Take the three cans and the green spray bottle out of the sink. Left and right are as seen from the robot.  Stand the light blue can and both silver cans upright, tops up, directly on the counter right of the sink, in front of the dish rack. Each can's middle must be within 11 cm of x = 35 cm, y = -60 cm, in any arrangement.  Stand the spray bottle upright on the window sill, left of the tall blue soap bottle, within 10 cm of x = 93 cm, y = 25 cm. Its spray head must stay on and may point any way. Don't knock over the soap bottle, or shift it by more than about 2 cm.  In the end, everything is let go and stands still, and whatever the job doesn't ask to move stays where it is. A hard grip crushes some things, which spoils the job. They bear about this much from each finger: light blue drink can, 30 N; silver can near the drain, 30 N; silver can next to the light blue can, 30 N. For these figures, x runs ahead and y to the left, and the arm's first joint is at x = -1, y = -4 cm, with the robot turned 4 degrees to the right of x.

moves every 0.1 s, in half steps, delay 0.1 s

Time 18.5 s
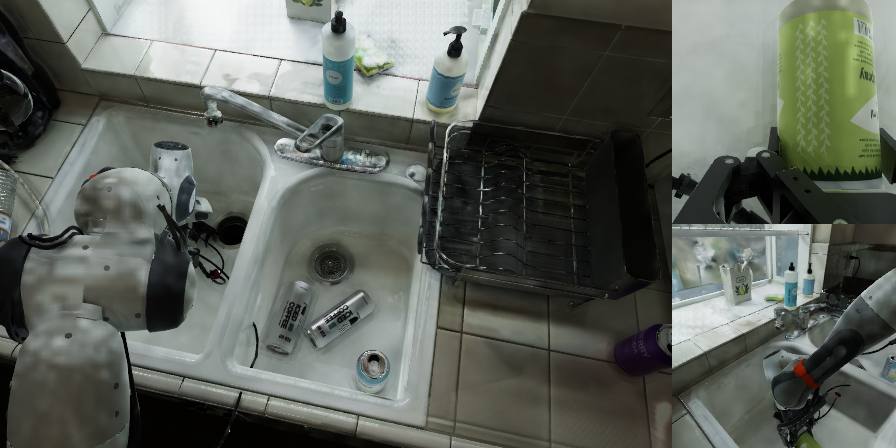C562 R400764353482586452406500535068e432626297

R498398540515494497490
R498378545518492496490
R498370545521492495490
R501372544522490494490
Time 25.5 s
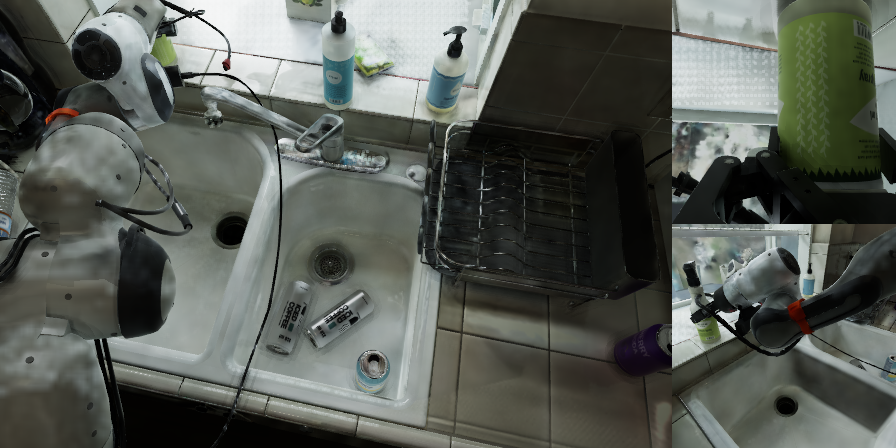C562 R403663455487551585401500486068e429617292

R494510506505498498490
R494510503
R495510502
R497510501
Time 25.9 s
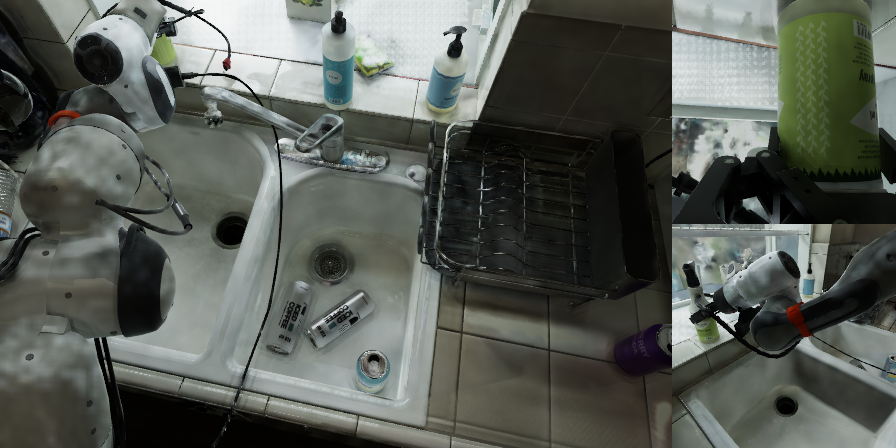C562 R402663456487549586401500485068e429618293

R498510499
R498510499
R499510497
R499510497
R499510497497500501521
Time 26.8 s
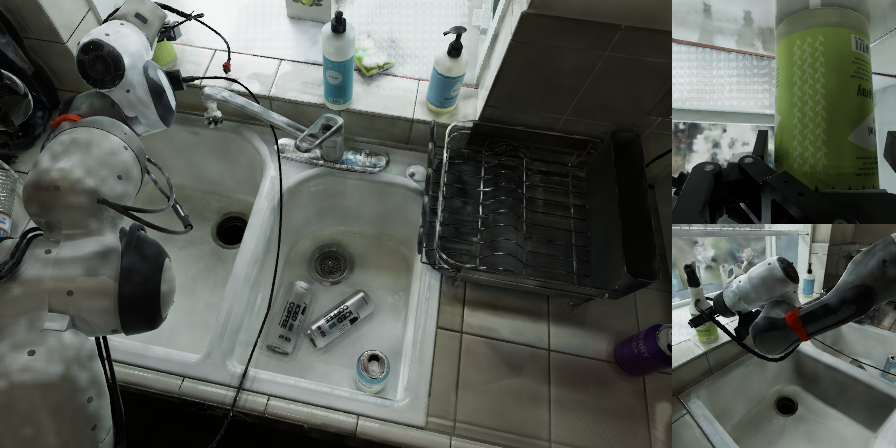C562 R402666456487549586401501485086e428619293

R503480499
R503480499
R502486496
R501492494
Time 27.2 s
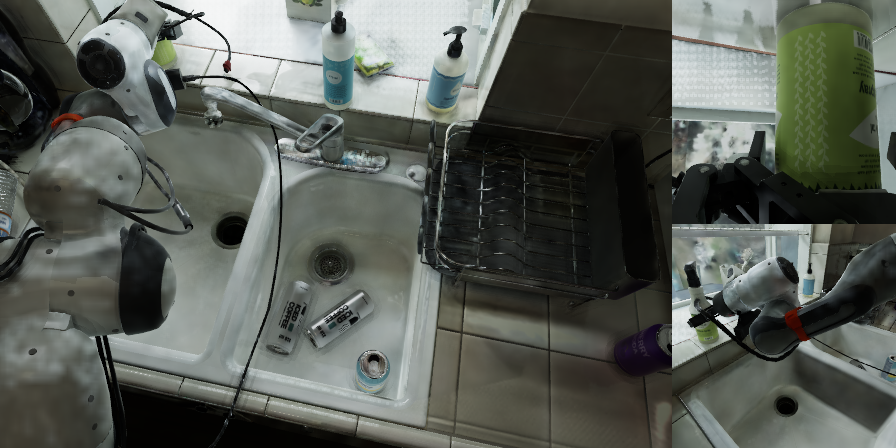C562 R402665457487549586401501485088e428619294

R501498494
R503500495
R503502495
R504492477497502501500
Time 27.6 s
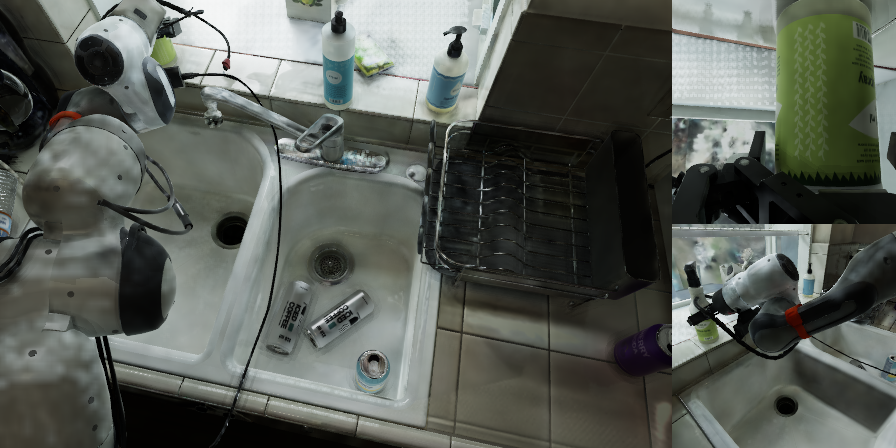C562 R402663457487549586401500485088e429618293

R506480460497504501500
R509472434491508504500
R516466413485514506500
R520470397479520509500
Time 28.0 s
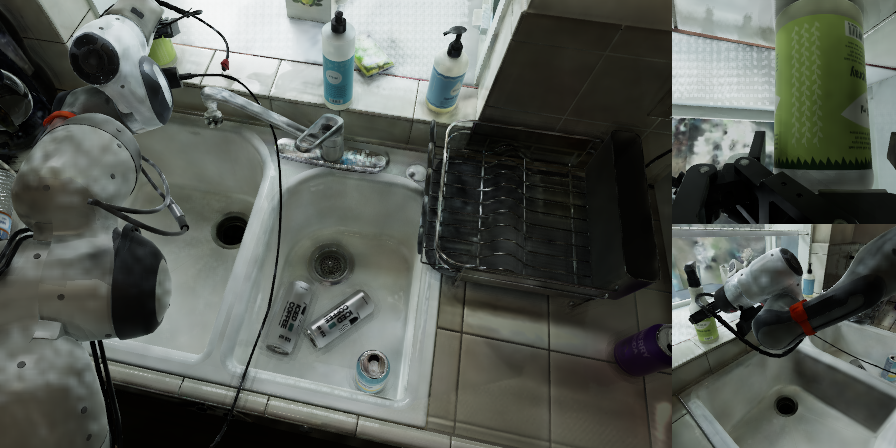C562 R402661453487551585401500485088e428614290

R524478385474526511500
R527488380470530513500
R530496379469532515500
R533504381469536515500
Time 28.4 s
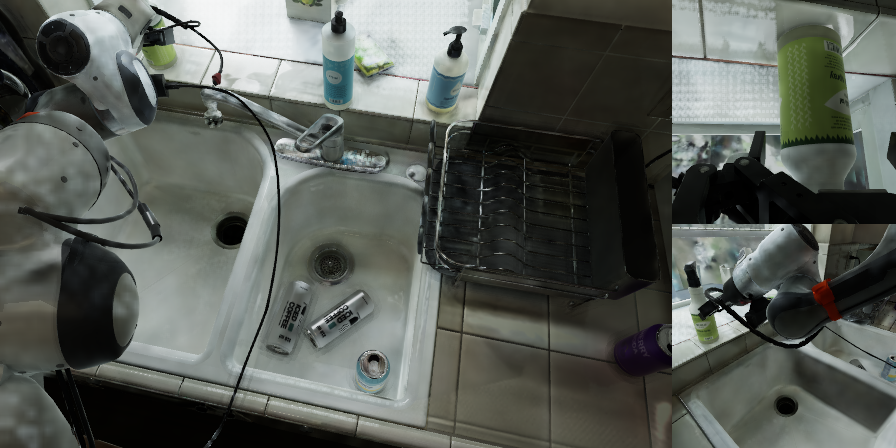C562 R405657440494560580400495496088e427601279

R537508383468538517500
R539512387468540517500
R541514392471542516500
R542516398473544515500
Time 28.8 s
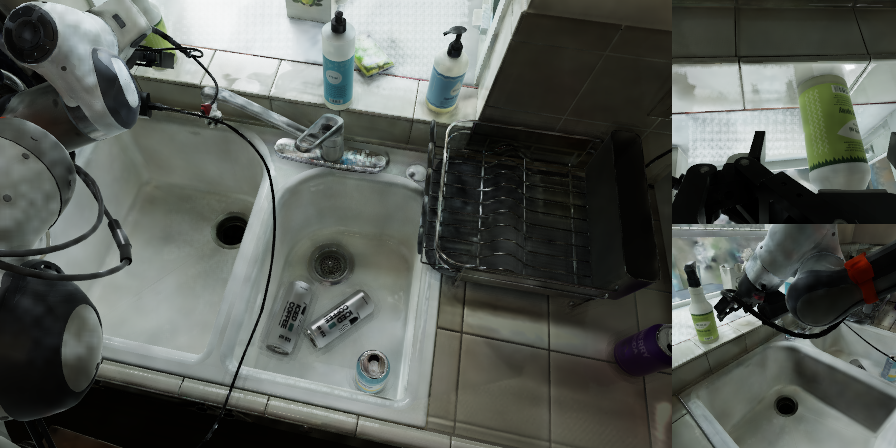C562 R409658424502573568402489514088e425592268

R545518402473544515500
R547522407476546514500
R551522412477548513500
R552524417480548512500
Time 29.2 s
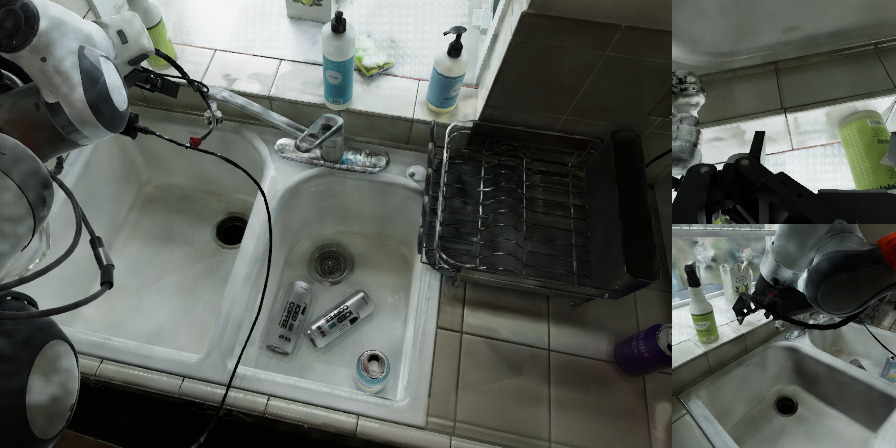C562 R416662410510583555408487536088e425587260

R555524421483548511500
R559524425485550510500
R562526429486550508500
R563526432488550505500
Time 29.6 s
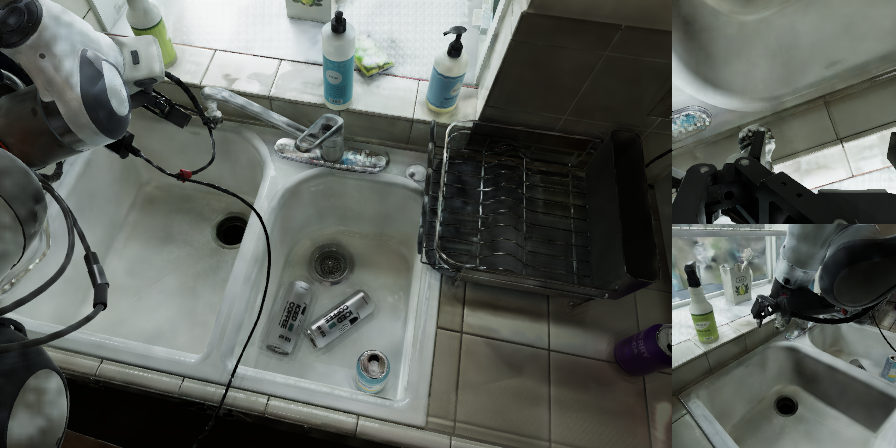C562 R424667398516590541419488557088e426584255

R563526434489550503500
R566528438492550502500
R568528439493548501500
R569528442494548499500
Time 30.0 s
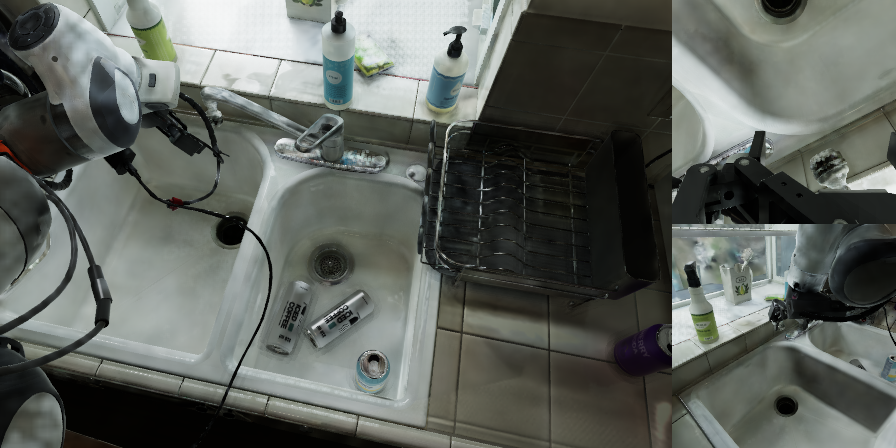C562 R433672387522593529434492575088e427583252

R570528443494548499500
R572528444495548497500
R574528445497548496500
R576528446498546495500
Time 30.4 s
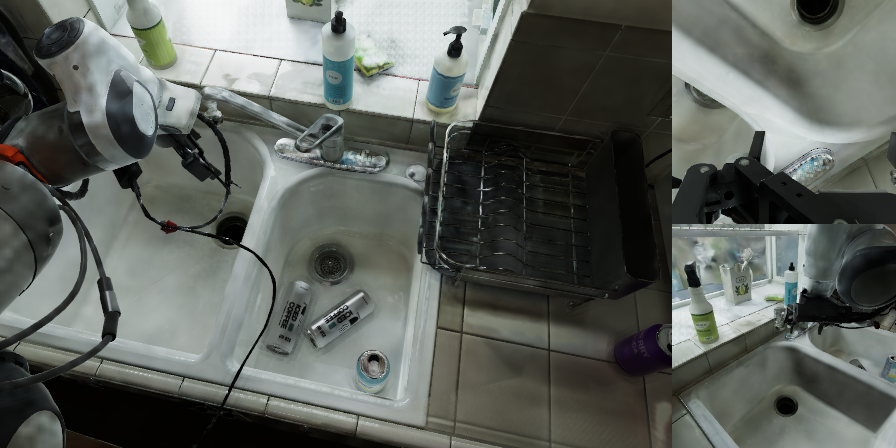C562 R443677377526595517452497588088e428582250

R576528446498546495500
R574528445498546495500
R573526446499546493500
R573526446499544493500
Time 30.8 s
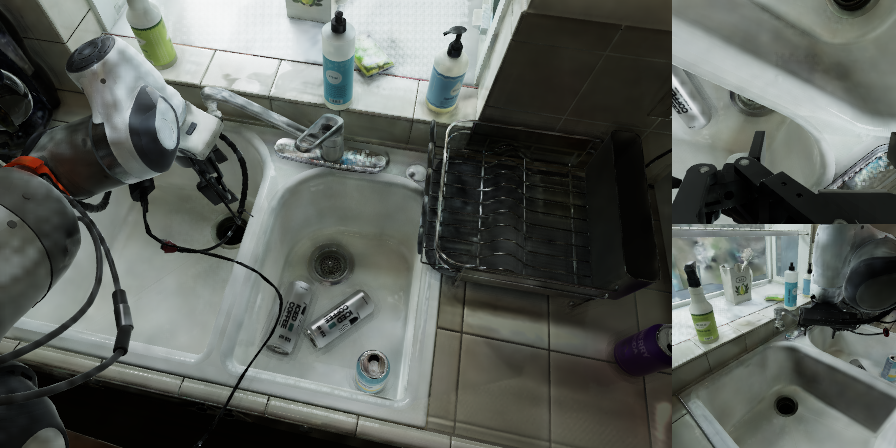C562 R453683367530595507472501596088e429582249

R573526446500544491500
R573528446500542491500
R573528446501542489500
R573528446501542489500
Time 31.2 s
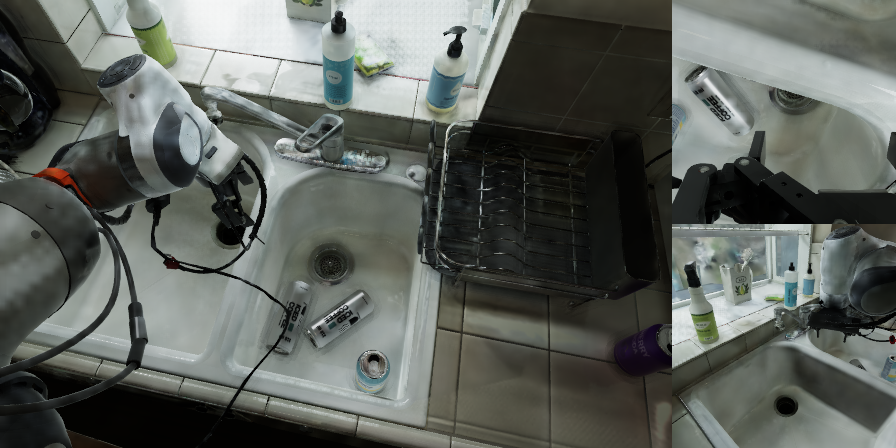C562 R462689358532595498492505600088e431582248

R571528445503540490500
R572526444503540490500
R572526444502540488500
R570526443502538488500
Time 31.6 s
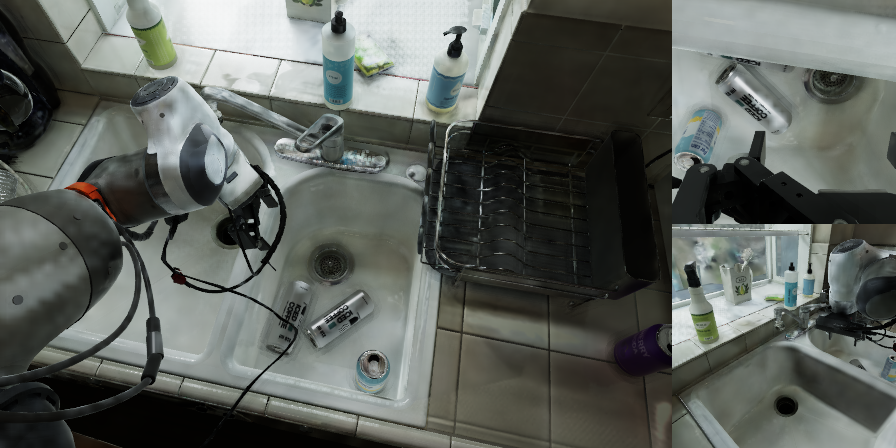C562 R472694348533594489511508599088e432582248

R569526445502538488500
R569526445502538488500
R570526443503538486500
R569528445503536486500
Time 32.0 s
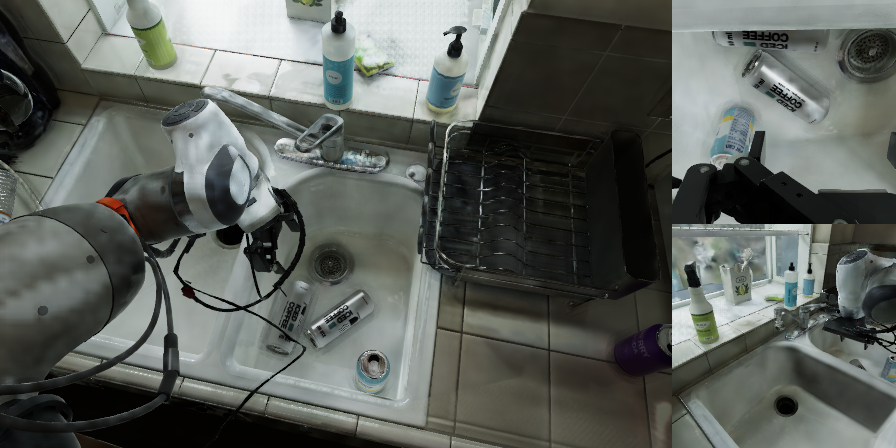C562 R481699338534592481528509595088e434582247

R569530445503536486500
R568532446503536486500
R570532447503536486500
R571534450503534486500
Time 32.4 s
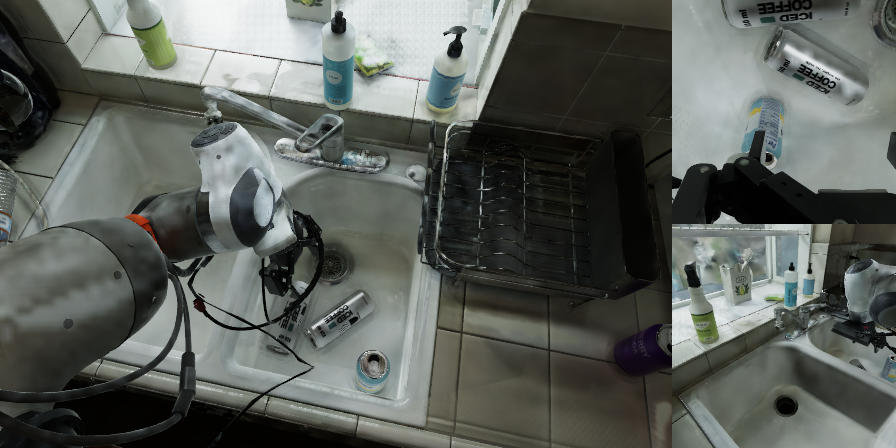C562 R490704327533591474545509589088e436582247

R573538451503534486500
R573540454503534486500
R575542455503532486500
R574544456504532484500
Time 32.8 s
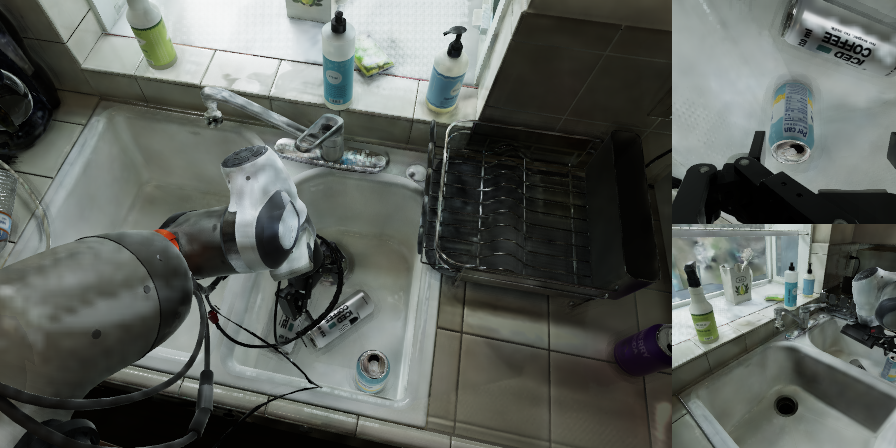C562 R498709316531589466559510580088e438582247

R574546456504532484500
R558536477505522487500
R554534482507520488500
R552530485507518488500
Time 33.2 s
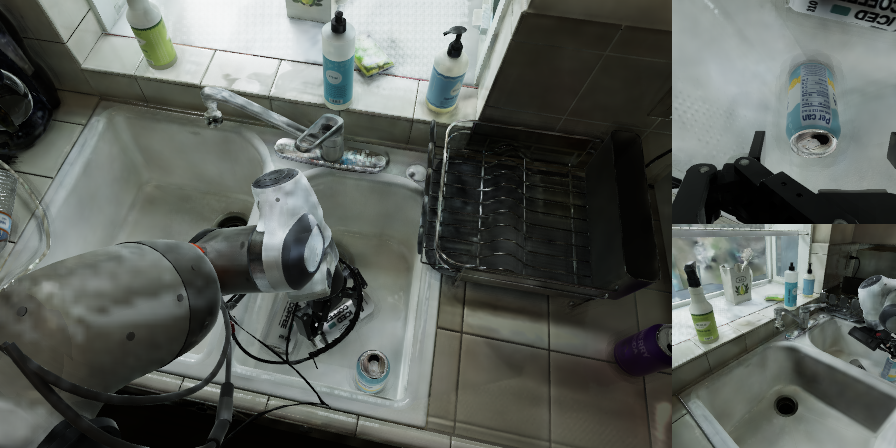C562 R505714307529587460570509571088e440583250

R550530484505518487500
R545524493504514489500
R540524497506510489500
R538524501506510489500
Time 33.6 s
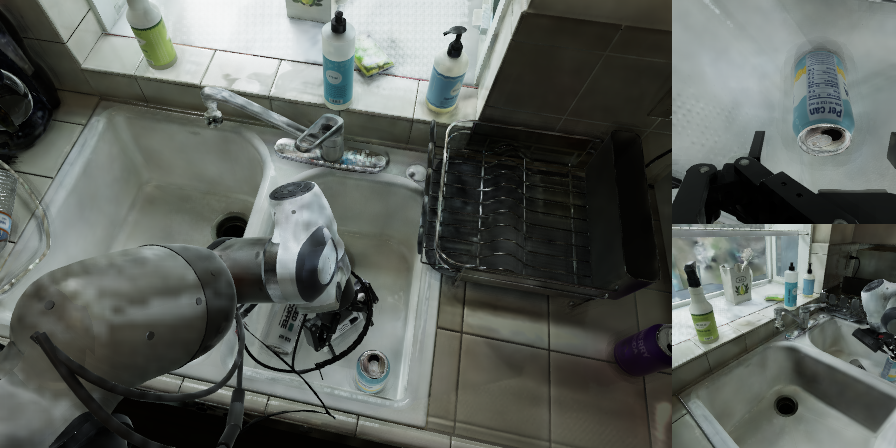C562 R509718302527586458576508565088e442584251

R538522502506508489500
R538522502506508489500
R534520505506508489500
R534520505506506489500
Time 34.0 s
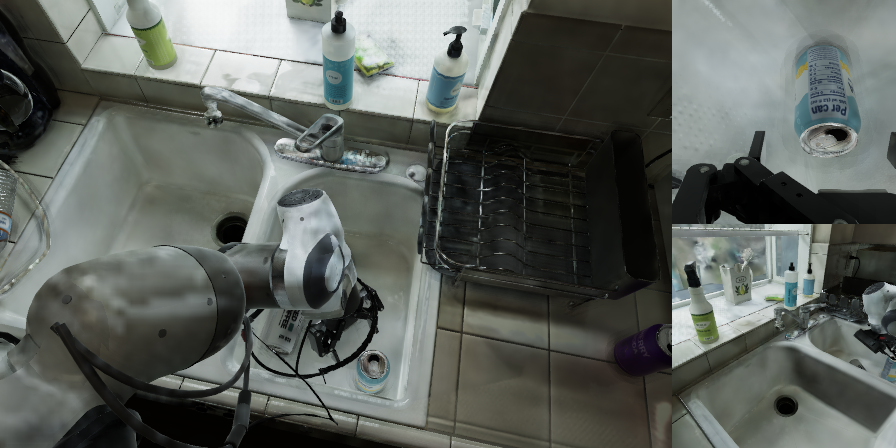C562 R511720299526586456578508562088e443585253

R534518505506506489500
R534518505506506489500
R532514508505504491500
R529512514505504491500
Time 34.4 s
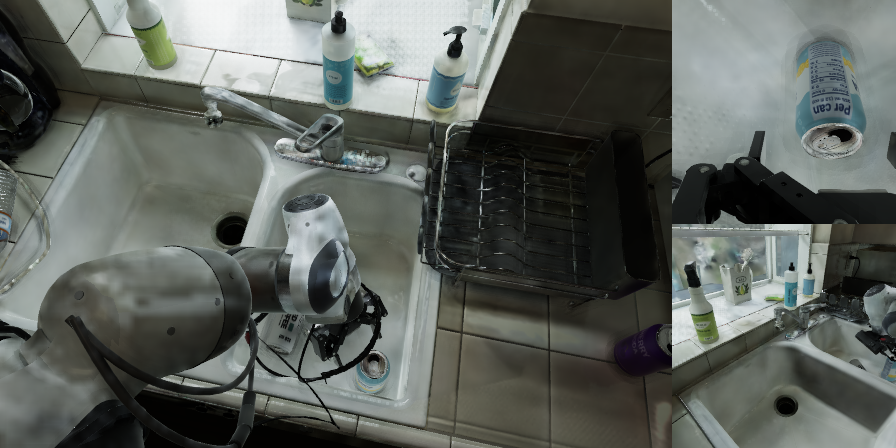C562 R512722297525586455580508560088e443586254

R525508516507502492500
R526506519508502490500
R526506519508502490500
R524506518508502490500
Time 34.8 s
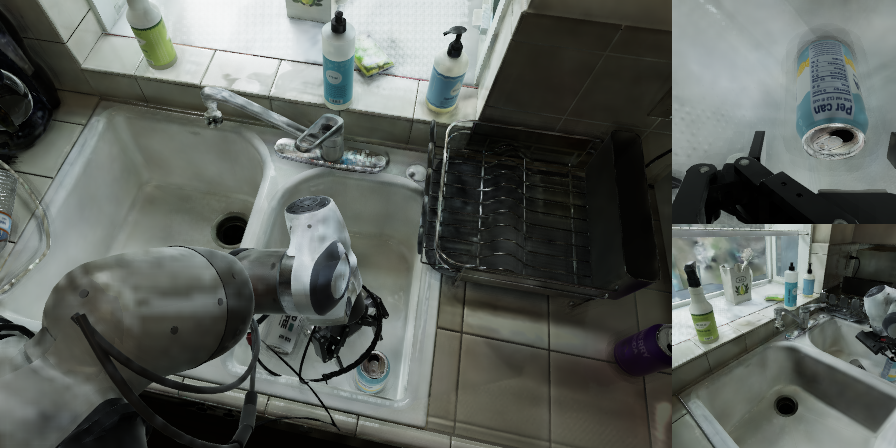C562 R513722297525586456580507560088e444586254

R522504514504502493500
R515504510
R511502508
R506500506
